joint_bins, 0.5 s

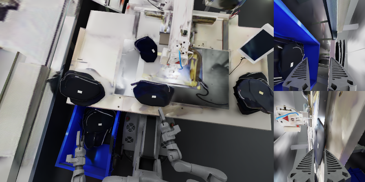R joints -76 -61 -70 -155 105 60 -29, 468 -32 500, 89 36 -27, -25 -10 -96, 36. L joints 154 -8 -54 -122 -128 32 0, 190 572 393, 88 29 -38, 36 12 93, 84. Camera 289 110 1719, 24 5 -97, 15 -99 -1

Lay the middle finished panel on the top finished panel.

128 128 129 128 129 128 128 78 128 128 128 128 128 128 128 181
